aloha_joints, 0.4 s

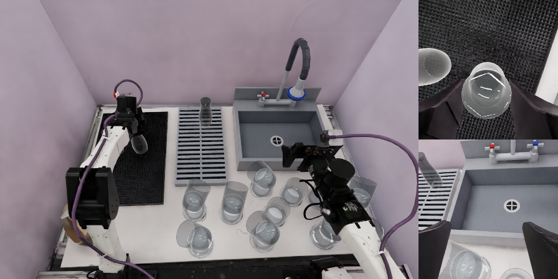R joints 9 53 42 4 2 9, 345 -246 273, 98 13 -13, 11 -98 -15, 85. L joints -1 113 93 -27 -13 -14, 514 332 134, 66 23 -71, 32 -95 -1, 48. Camera -85 46 934, 57 -1 -82, 0 -100 1
[-0.012, 1.977, 1.621, -0.468, -0.232, -0.241, 0.57, 0.164, 0.929, 0.727, 0.064, 0.036, 0.155, 1.00]

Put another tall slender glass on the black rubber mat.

[-0.016, 1.985, 1.604, -0.429, -0.228, -0.244, 0.84, 0.164, 0.929, 0.727, 0.064, 0.036, 0.155, 1.00]
